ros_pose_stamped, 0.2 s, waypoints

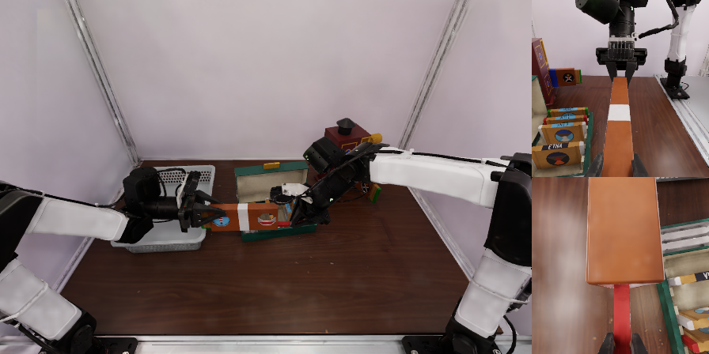R 254 -65 157, -1 56 -83, 100 0 -2, 12. L 254 119 203, 1 -100 -6, -100 -1 2, 21. Camera -176 10 659, 77 0 -63, 0 -100 0
right_pose: {position: {x: 0.2541, y: -0.0654, z: 0.1566}, orientation: {x: -0.679, y: -0.672, z: -0.203, w: 0.215}}
right_gripper: {position: 0.0116}
left_pose: {position: {x: 0.2540, y: 0.1189, z: 0.2026}, orientation: {x: 0.523, y: -0.505, z: 0.482, w: 0.489}}
left_gripper: {position: 0.0209}

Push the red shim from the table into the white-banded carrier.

right_pose: {position: {x: 0.2543, y: -0.0471, z: 0.1577}, orientation: {x: -0.675, y: -0.674, z: -0.207, w: 0.218}}
right_gripper: {position: 0.0000}
left_pose: {position: {x: 0.2540, y: 0.1189, z: 0.2026}, orientation: {x: 0.519, y: -0.508, z: 0.485, w: 0.487}}
left_gripper: {position: 0.0000}
